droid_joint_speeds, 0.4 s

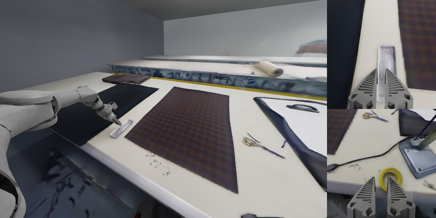R joints -133 8 75 -139 28 -49 49, -32 -565 80, 38 -12 -92, -31 -95 0, 46. L joints -36 52 105 -49 -61 46 -40, 650 451 56, 29 -13 -95, -42 -91 0, 28. Base. Camera 53 26 633, 82 2 -57, 1 -100 -2

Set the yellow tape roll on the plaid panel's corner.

[0.01, 0.00, -0.02, 0.02, 0.01, 0.00, -0.01, 0.60, 0.01, 0.00, -0.01, 0.00, 0.01, 0.01, 0.00, 0.75, 0.000, 0.000, 0.000]
